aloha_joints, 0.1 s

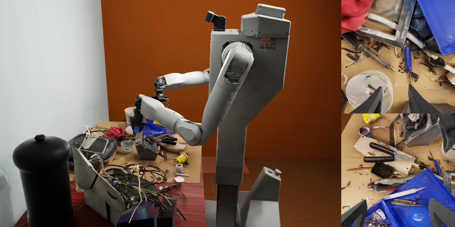R joints -13 -54 28 101 -14 -6 77, 463 -206 184, -15 75 -64, 98 19 0, 75. L joints 22 7 -36 -87 -72 52 89, 575 -19 95, 17 -10 -98, -94 -30 -14, 31. Camera 90 1793 901, 14 -93 -34, -99 -15 0
[0.390, 0.124, -0.622, -1.518, -1.265, 0.902, 1.558, 0.35, -0.228, -0.947, 0.482, 1.755, -0.249, -0.110, 1.343, 0.83]

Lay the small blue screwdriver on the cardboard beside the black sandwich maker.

[0.356, 0.106, -0.620, -1.513, -1.260, 0.887, 1.529, 0.33, -0.228, -0.947, 0.482, 1.755, -0.249, -0.110, 1.343, 0.85]
